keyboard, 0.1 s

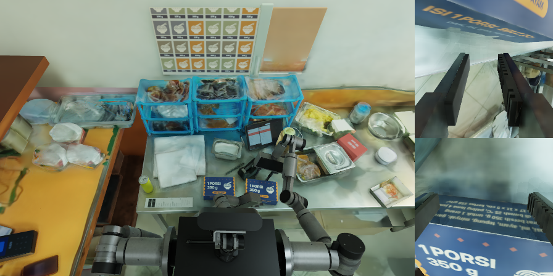R 283 1244 556, -27 93 -25, 96 23 -16, 65. L 256 1248 405, 71 69 12, 69 -72 6, 21. Camera 1284, -1 83 56, 100 1 0

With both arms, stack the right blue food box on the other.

R> d1 x1 L> w1
